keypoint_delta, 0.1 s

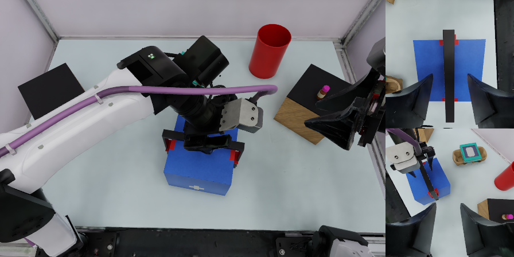R 218 372 218, -75 38 55, 59 0 81, 45. L 37 498 231, 56 83 -9, -19 2 -98, 62. Camera 707, -1 89 45, 100 1 0

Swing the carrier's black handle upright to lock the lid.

R500500500497501496503501504 L495479501500499496501499504
